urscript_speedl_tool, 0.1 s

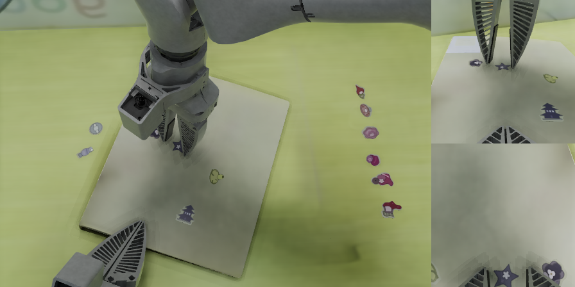R -59 778 468, -6 100 4, -80 -7 60, 32. L -111 790 322, 32 42 85, 94 0 -35, 0. Camera 817, 0 86 51, 100 0 0

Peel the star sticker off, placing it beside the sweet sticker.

speedl(in_tool([0.002, 0.008, -0.002, 0.00, 0.00, 0.00]), a=5) # right
rq_move(184) # right
speedl(in_tool([0.000, 0.000, 0.000, 0.00, 0.00, 0.00]), a=5) # left
rq_move(255) # left
